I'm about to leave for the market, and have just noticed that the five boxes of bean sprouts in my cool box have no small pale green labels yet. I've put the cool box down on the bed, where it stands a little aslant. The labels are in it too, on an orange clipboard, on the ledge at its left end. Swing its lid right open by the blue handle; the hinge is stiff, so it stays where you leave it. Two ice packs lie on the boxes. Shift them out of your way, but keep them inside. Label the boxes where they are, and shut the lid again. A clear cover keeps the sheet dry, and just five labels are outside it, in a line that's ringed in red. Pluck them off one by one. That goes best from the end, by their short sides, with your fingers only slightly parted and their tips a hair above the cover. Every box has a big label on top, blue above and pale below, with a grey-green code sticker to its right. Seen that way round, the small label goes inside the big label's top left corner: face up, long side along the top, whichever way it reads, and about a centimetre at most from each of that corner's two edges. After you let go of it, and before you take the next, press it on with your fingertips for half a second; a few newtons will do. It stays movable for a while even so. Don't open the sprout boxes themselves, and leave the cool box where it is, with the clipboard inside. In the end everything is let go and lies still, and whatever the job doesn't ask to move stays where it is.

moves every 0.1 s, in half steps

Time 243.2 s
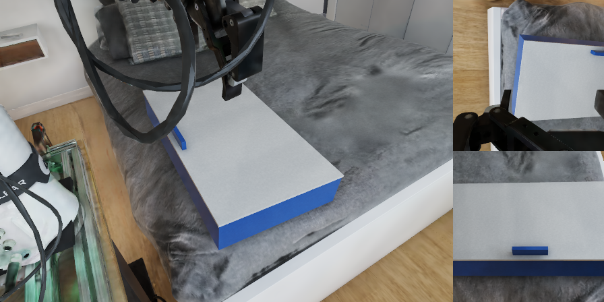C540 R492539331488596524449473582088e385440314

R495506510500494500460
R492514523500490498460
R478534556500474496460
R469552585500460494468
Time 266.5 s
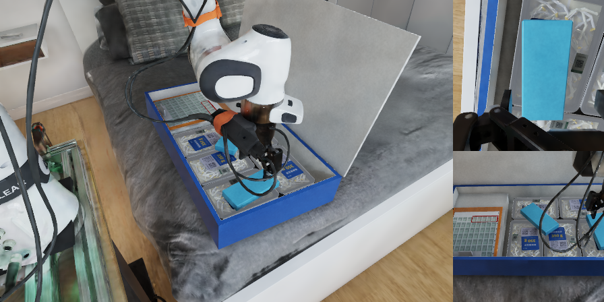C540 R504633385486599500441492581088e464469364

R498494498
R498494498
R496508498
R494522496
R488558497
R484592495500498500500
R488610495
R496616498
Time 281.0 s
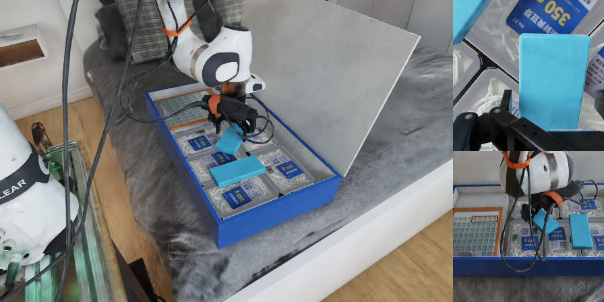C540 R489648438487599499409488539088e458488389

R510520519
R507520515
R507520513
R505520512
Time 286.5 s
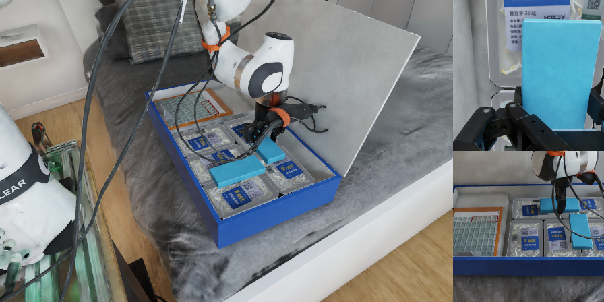C540 R513653430487599500412488454067e473499375

R506506506
R504502502
hold
hold
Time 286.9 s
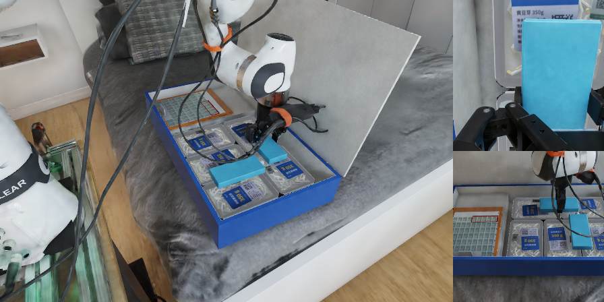C540 R514654431487599499412488454067e474500375

R496498498
R496498498
R496498498
R496498498
R496498498
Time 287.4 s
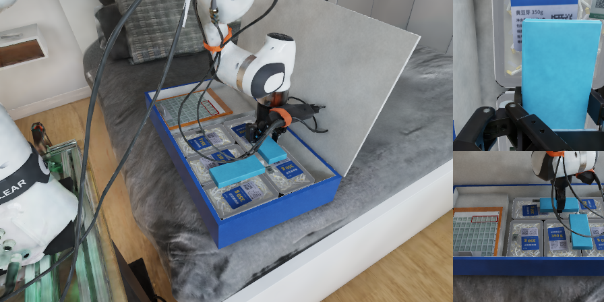C540 R514654431487599499412488454067e474500375

R498498498
R498498498
R498498498500500500521
R498498498500500500521
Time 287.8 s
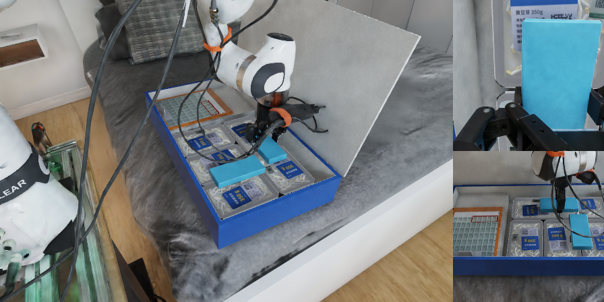C540 R514654431487599499412488455072e474500375

R498498498500500500521
R498500496500500500512
R498500494
R496502494
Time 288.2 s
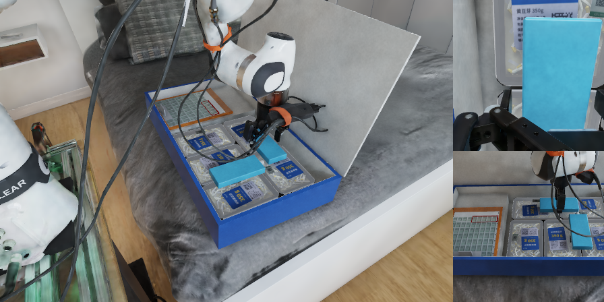C540 R514654431487599499412488455088e473500375

R496502494
R498500494
hold
hold
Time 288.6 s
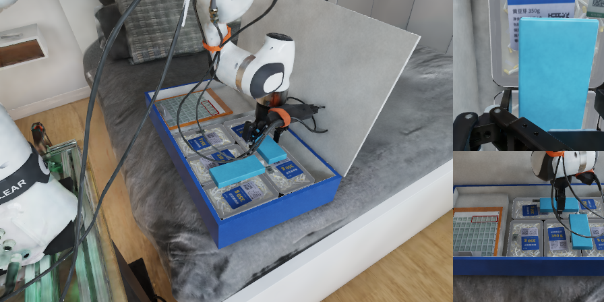C540 R514654431486599499412487455088e473500375

hold
hold
hold
hold
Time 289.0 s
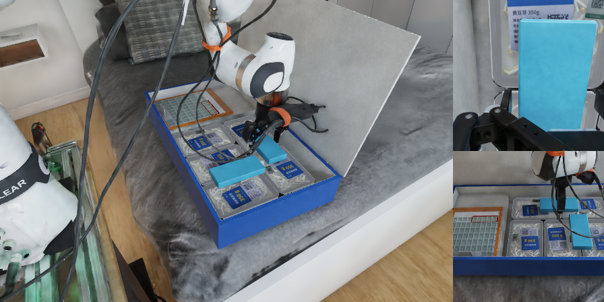C540 R514653431486599499412487455088e473499375

R504488500
R504474502
R508438503
R510408503
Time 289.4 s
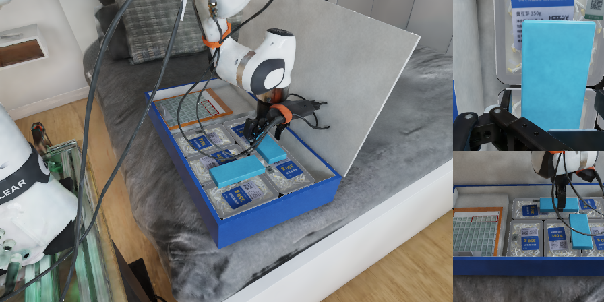C540 R515650431488599499412489454088e473497375

R490404523500500502460
R467412543500500504460
R424438582500502506460
R395462615500502504462
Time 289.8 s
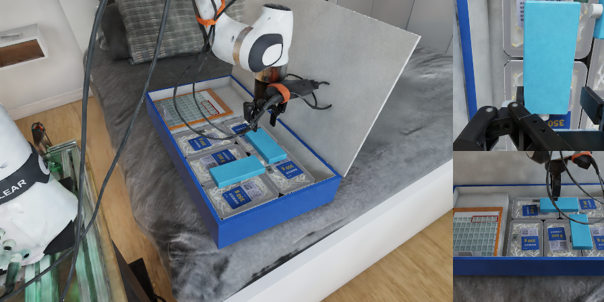C540 R513638438488599500412490454059e469488375

R373480643498500504472
R364488657498500504482
R367488663498500504492
R379486666
